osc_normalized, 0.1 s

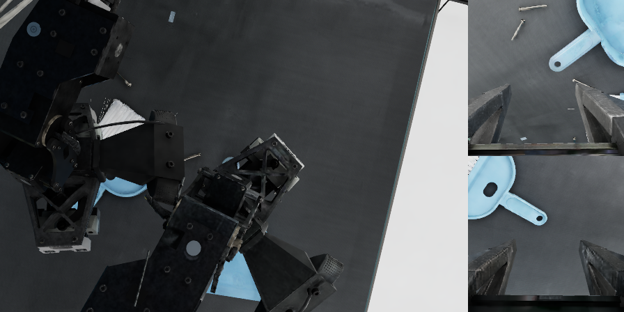R 75 37 157, 5 27 -96, -33 91 24, 53. L -106 -29 157, -9 -24 -97, 53 81 -25, 54. Camera -109 8 693, 5 -13 -99, -96 -27 -1

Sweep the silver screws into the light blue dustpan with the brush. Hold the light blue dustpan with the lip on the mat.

[0.018, 0.014, -0.053, -0.069, -0.007, 0.098, -0.50, -0.001, -0.012, -0.050, 0.056, -0.032, -0.105, -0.45]
